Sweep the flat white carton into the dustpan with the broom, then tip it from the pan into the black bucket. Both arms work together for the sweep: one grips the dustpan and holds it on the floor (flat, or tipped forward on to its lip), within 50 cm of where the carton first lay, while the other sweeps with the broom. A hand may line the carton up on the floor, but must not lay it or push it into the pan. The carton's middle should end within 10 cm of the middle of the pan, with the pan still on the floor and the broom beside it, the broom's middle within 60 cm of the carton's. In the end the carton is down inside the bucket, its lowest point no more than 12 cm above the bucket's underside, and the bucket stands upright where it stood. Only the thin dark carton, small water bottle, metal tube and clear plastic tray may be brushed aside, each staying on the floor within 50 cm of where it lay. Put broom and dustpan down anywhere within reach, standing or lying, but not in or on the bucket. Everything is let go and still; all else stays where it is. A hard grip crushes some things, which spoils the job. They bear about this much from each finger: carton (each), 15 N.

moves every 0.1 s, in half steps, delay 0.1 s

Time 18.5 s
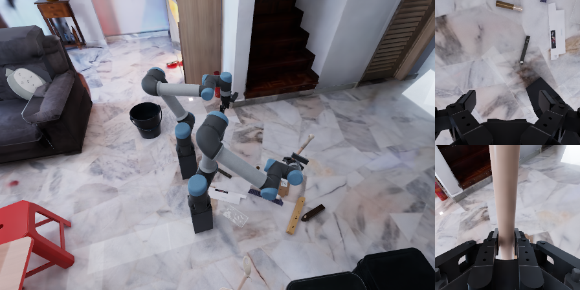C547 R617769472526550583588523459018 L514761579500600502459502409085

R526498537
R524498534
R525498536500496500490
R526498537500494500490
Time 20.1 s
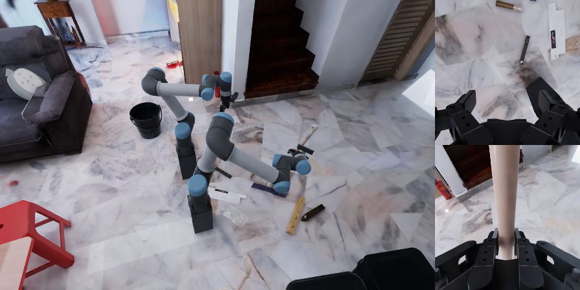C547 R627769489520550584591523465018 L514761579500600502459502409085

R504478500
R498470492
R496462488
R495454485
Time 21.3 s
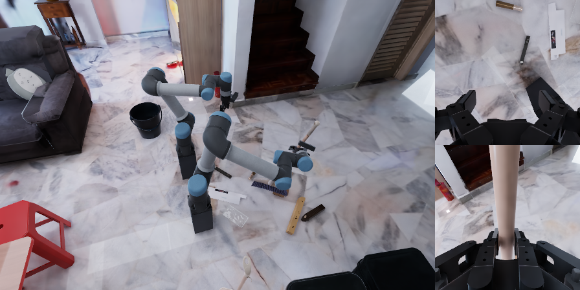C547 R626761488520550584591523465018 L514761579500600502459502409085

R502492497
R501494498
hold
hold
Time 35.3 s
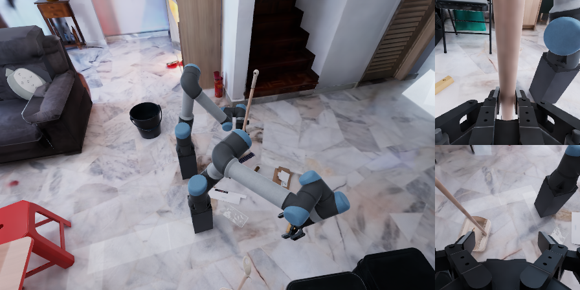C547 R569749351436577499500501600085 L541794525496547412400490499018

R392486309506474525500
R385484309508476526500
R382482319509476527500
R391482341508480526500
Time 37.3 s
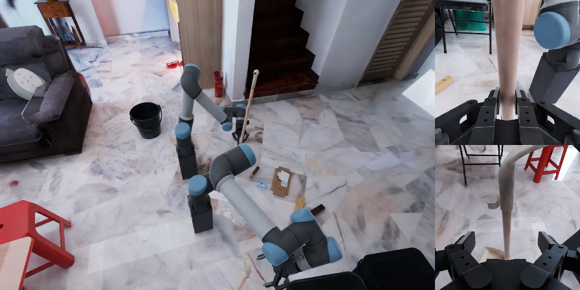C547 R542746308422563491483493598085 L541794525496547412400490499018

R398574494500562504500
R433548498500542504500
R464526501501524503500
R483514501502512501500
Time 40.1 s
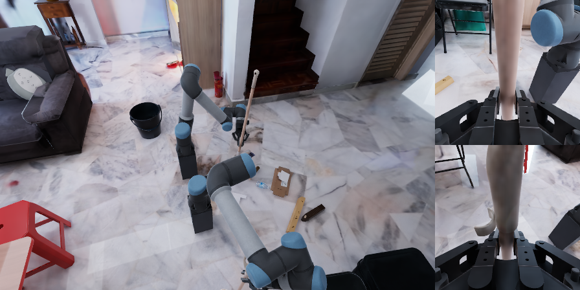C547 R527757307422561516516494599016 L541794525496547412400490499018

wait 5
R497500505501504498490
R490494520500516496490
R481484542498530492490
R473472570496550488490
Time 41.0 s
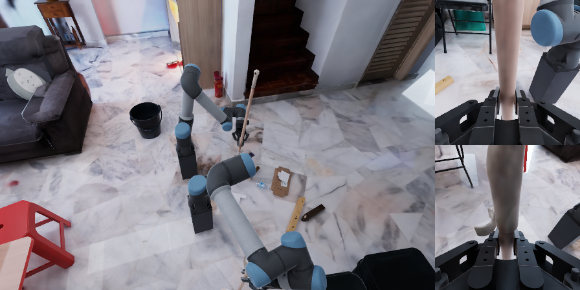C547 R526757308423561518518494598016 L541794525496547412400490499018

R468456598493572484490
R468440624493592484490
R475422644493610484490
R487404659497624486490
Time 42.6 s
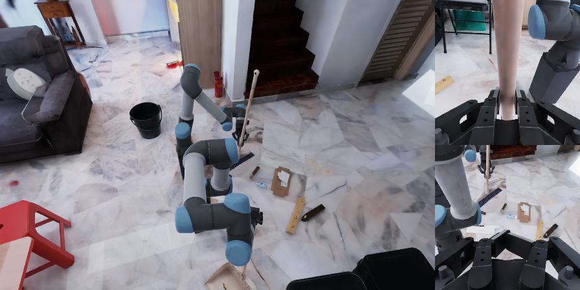C547 R532716359522561576597492478000 L541794525496547412400490499018

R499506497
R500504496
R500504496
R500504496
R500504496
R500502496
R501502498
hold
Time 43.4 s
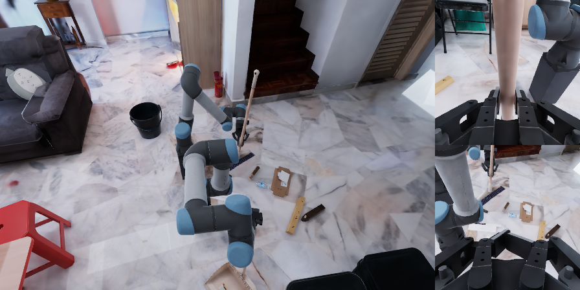C547 R532717359521561577598492480000 L541794525496547412400490499018

hold
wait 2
R494492499500500500540
R488484497500500500540
R480476495500500500540
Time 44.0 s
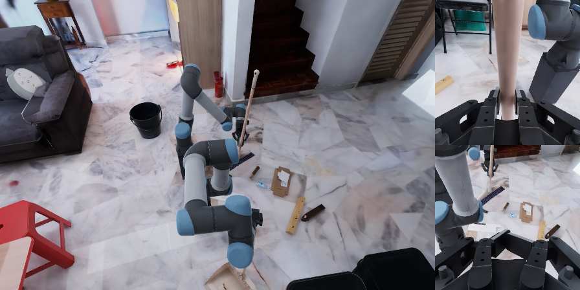C547 R532717358521561577598492480001 L541794525496547412400490499018

R475470491499498502540
R469468490499498502540
R464470490499498502540
R472476492500500500540
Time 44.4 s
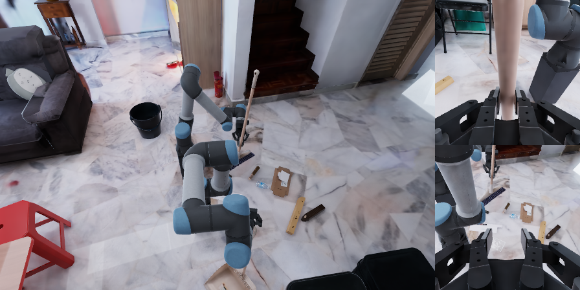C547 R529714357520561577598492480041 L541794525496547412400490499018

R480484495500500500540
R488490497500500500531
R494494499498500499518
R496496500498500499506
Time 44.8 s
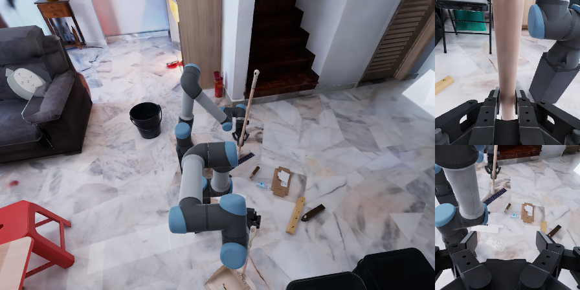C547 R527712357520560577598492480079 L541794525496547412400490499018

hold
hold
hold
hold
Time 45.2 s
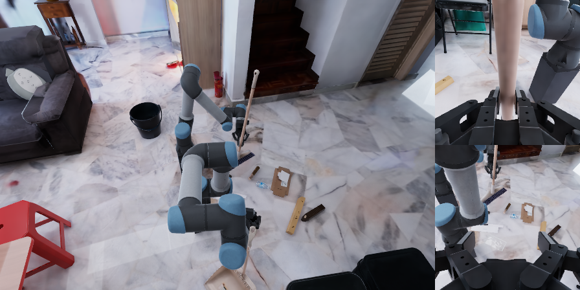C547 R526711357521561577598492480085 L541794525496547412400490499018

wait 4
R488498493500506500500
R455490477500524500500
R410478459502546501500
R366468448502570501500
R337462444502584501500
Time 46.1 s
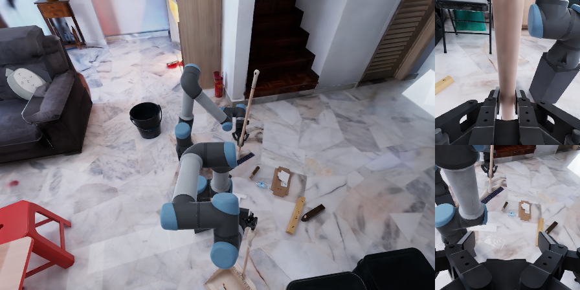C547 R521710354527561574596492472085 L541794525496547412400490499018

R331464450502586501500
R358470464500574500500
R400480479500552500500
R439488488501532498500
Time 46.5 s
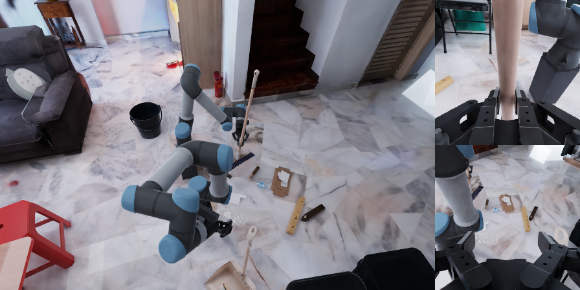C547 R502705348549561561581492442085 L541794525496547412400490499018

R468496494503516499500
R486500496503508499500
R494502499
hold
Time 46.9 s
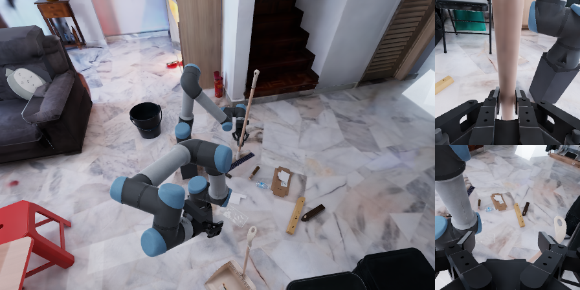C547 R497704347555561556575492435085 L541794525496547412400490499018

hold
hold
hold
hold
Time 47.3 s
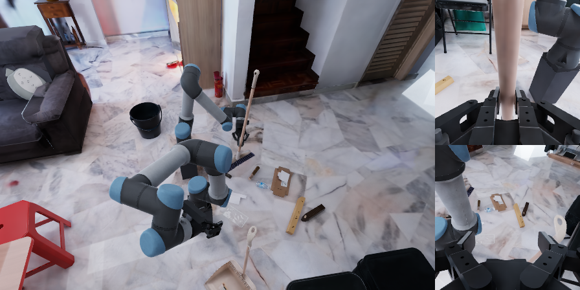C547 R497704347556561556575492434085 L541794525496547412400490499018

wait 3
R505508489500494500500
R516536463503480499500
R537578424508460498500
R570630386512438496500
R611686359517416496500
R600660383514430497500
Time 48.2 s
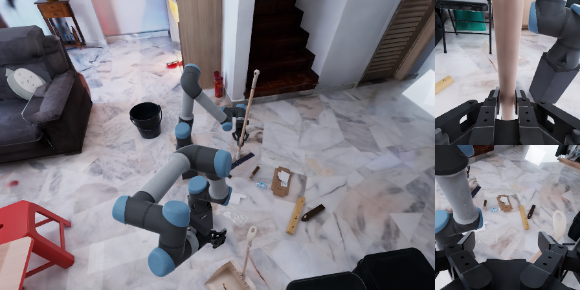C547 R499710342550559563581493442085 L541794525496547412400490499018

R635698384517420496500
R606650420511442497500
R637686422514434497500
R658708438515430498500
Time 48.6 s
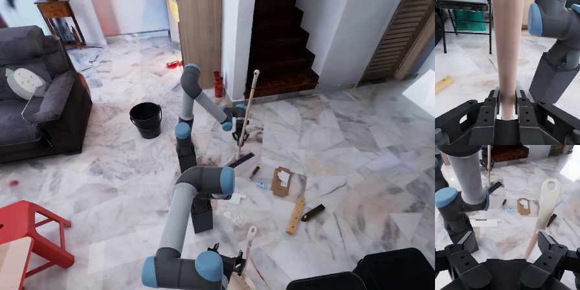C547 R514733326526553581596495472085 L541794525496547412400490499018

R632672454513442498500
R633672467513444498500
R609640480510456499500
R577600489507468500500
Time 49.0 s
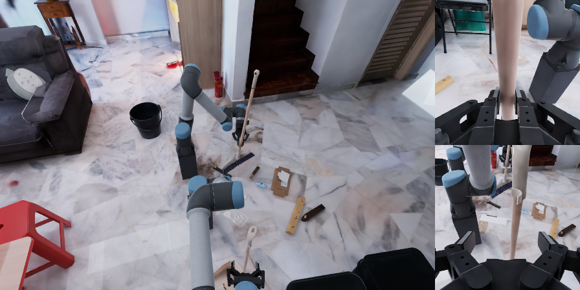C547 R530755320505548588600495497085 L541794525496547412400490499018

R549564493504480500500
R526536495502488501500
R514518497
R507508497
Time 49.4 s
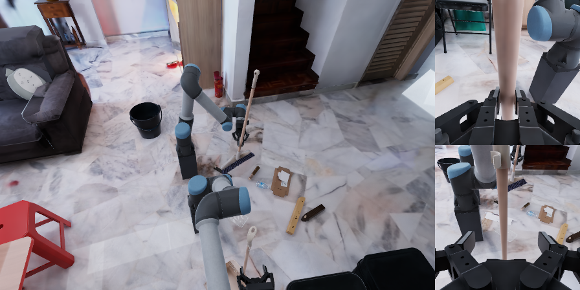C547 R538764319496545589600495507085 L541794525496547412400490499018

R502504497
R502502497
hold
hold
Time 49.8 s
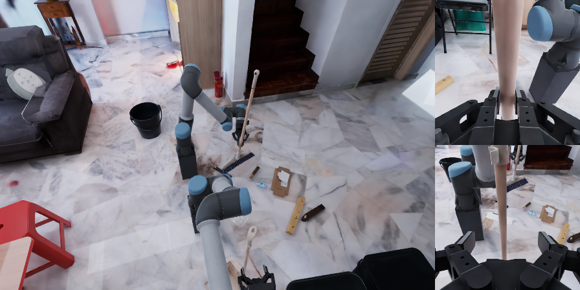C547 R538765319495545589600495508085 L541794525496547412400490499018

hold
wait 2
R497506512501496498500
R495520539499480497500
R489540575499460497500
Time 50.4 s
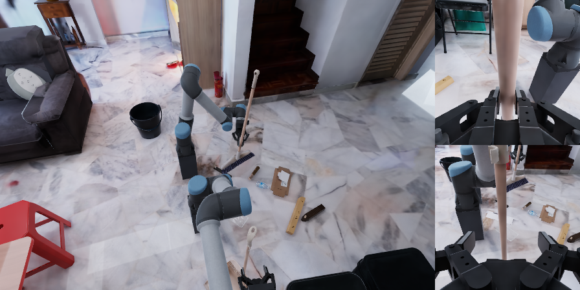C547 R538765319494546589599495509085 L541794525496547412400490499018

R479556610499444497500
R474562625499436497500
R475554614499442497500
R479538583501458498500
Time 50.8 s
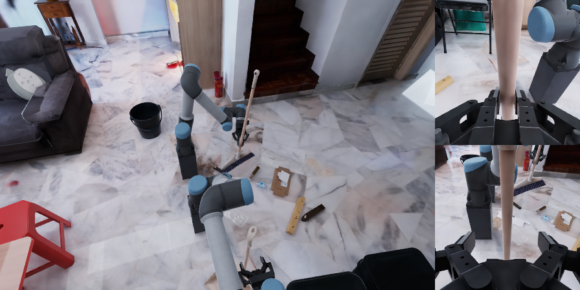C547 R537772329478546586596494528085 L541794525496547412400490499018

R485522554500474500500
R490510531500486500500
R494502517500494500500
R496500510
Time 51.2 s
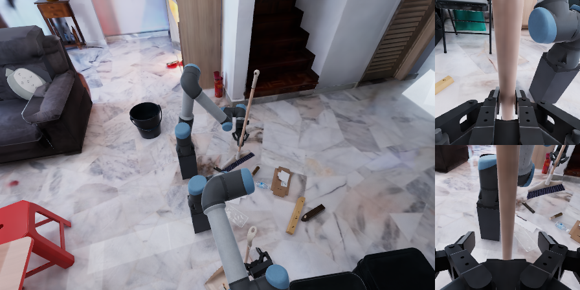C547 R535776337466546582591494541085 L541794525496547412400490499018

R499498506
R500498504
R501498503
hold
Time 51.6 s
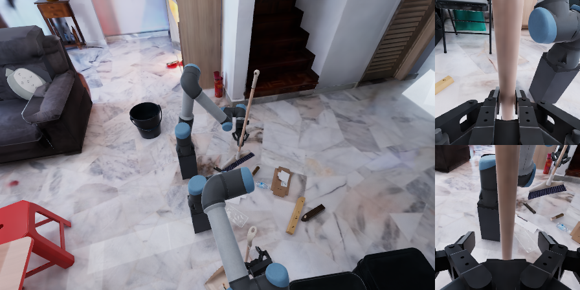C547 R535776338466546582591493542085 L541794525496547412400490499018

hold
hold
hold
R500500500500500500460
R500500500500500500460
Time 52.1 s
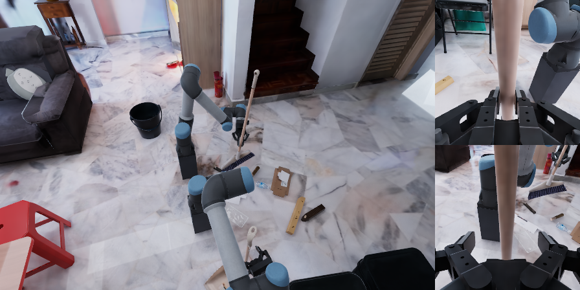C547 R535775338466546582591493542085 L541794525496547412400490499018

R500500500500500500460
hold
R500500500500500500464
R500500500500500500477
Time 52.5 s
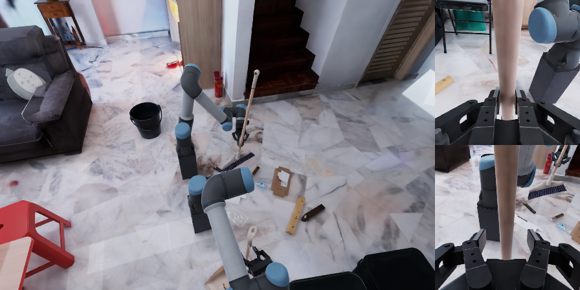C547 R535775338466546582591493542051 L541794525496547412400490499018

R500500500500500500489
R500500500500500500490
hold
hold
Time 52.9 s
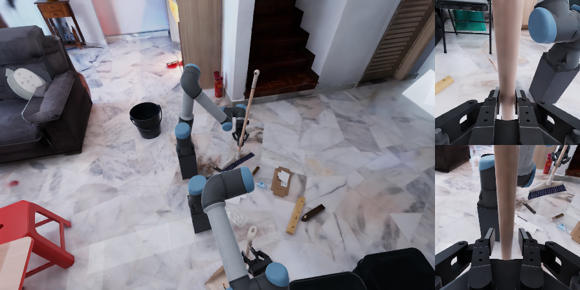C547 R535775338466546582591493542034 L541794525496547412400490499018

hold
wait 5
R500498500500500500466
R500496500500500500466
R500494500500500500466
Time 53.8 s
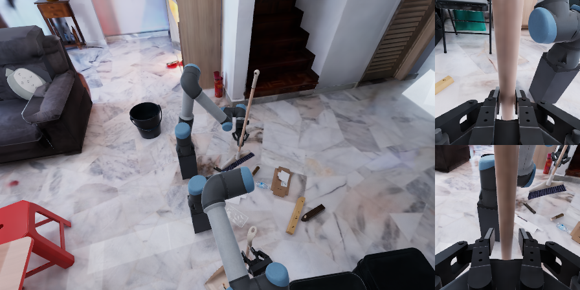C547 R535775338466546582591493542034 L541794525496547412400490499018

R500492500
R501492498500500500481
R501494498500500500484
R501494498500500500484
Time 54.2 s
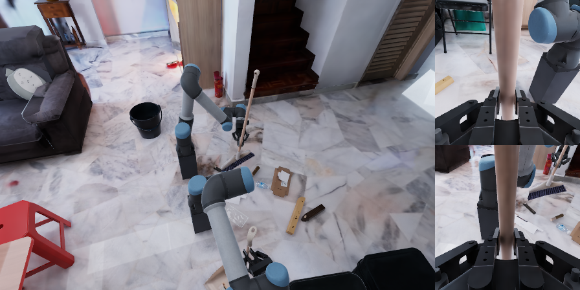C547 R535775338465546582591493542017 L541794525496547412400490499018

R501496498500500500484
hold
hold
hold
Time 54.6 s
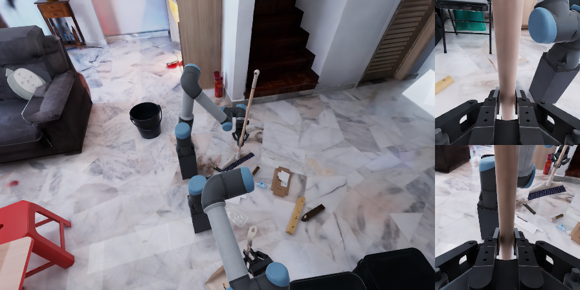C547 R535774338466546582591493542017 L541794525496547412400490499018

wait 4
R500490500
R500478500
R507470504500512500490
R514464508500522500490
R517464511500528500490
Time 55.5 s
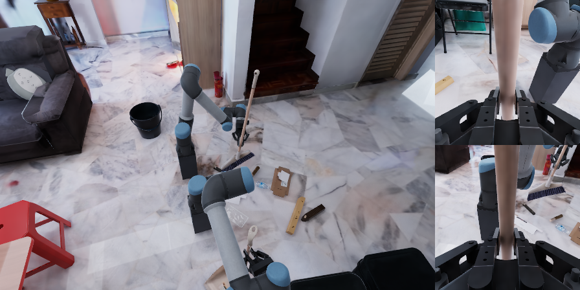C547 R535772338466545583591493541017 L541794525496547412400490499018

R520460513498536499490
R522458514498540499490
R520462513498538499490
R522460514498540499490
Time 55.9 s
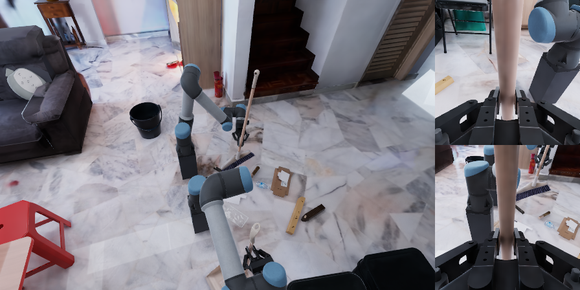C547 R538768339478545586596493528017 L541794525496547412400490499018

R521460515500542500490
R519464514500538500490
R523470516500544500490
R526478519499548502490
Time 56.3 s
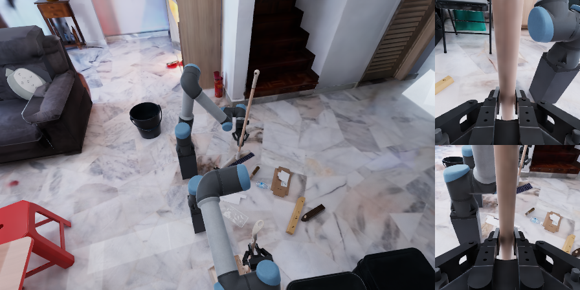C547 R541764341492546589599493512017 L541794525496547412400490499018

R531484519499554502490
R532488520499556502490
R532492520500558500490
R533492518500560500490
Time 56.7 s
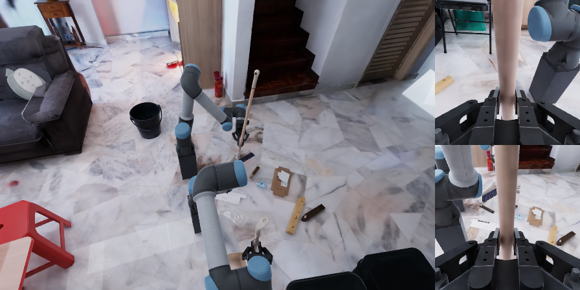C547 R544762343511546588599494491017 L541794525496547412400490499018

R533494518500560500490
R535494519500560500490
R535494519500560500490
R535494519498560499490
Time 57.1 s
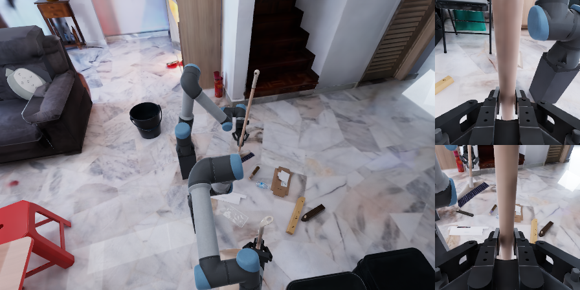C547 R549762345532546583594494467017 L541794525496547412400490499018

R533494518498560499490
R533494518498560499490
R533496518500560500490
R532496517500560500490
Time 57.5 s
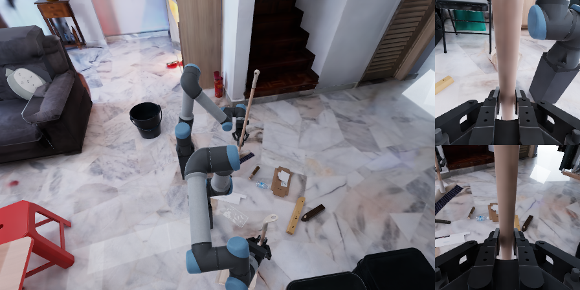C547 R553761347551546572583494445017 L541794525496547412400490499018

R524496515500546500490
R522496514500544500490
R520496513500542500490
R520498513500538500490
